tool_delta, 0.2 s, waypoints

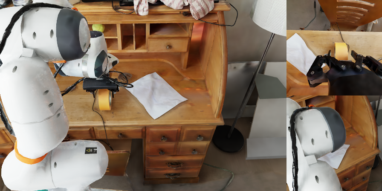R -184 852 785, 0 100 0, -100 0 -3, 80. Camera 957, 0 73 68, 100 0 0

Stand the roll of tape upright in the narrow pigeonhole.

R496502508500500499501
